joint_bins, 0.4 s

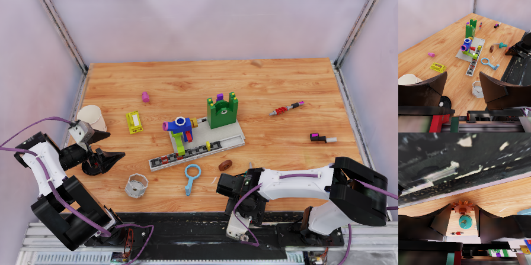R joints 69 84 40 -46 -1 -92, 109 -117 18, -1 1 -100, 32 95 1, 59. L joints 42 72 53 -87 78 106, 227 295 216, 62 -76 -21, -77 -63 0, 85. Camera -179 3 955, 51 4 -86, 1 -100 -4

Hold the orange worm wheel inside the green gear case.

127 119 140 107 127 130 52 113 129 144 126 111 128 255
